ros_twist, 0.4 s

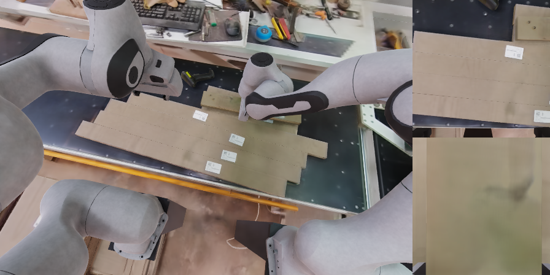R 520 -23 57, -1 2 -100, 100 1 -1, 69. L 333 278 323, 2 -2 -100, 2 -100 2, 78. Camera 32 51 827, 37 7 -93, 21 -98 1

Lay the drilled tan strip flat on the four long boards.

right_twist: {linear: {x: -0.188, y: 0.202, z: 0.010}, angular: {x: 0.00, y: 0.00, z: -0.12}}
right_gripper: {position: 0.028}
left_twist: {linear: {x: 0.000, y: 0.000, z: 0.000}, angular: {x: 0.00, y: 0.00, z: 0.00}}
left_gripper: {position: 0.078}
